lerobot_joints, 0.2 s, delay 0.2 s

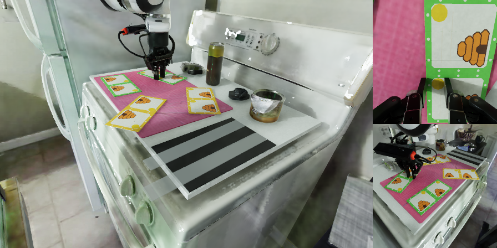R joints 31 31 -8 -85 4 117 95, 642 300 71, 2 1 -100, 95 30 2, 29. Camera 242 -375 348, 53 66 -54, 79 -61 4
{"j1.pos": 31.4, "j2.pos": 30.6, "j3.pos": -8.2, "j4.pos": -84.9, "j5.pos": 4.4, "j6.pos": 117.0, "j7.pos": 94.9, "grip.pos": 33}

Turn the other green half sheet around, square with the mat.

{"j1.pos": 29.9, "j2.pos": 26.8, "j3.pos": -7.1, "j4.pos": -93.4, "j5.pos": 3.2, "j6.pos": 121.0, "j7.pos": 81.1, "grip.pos": 26}
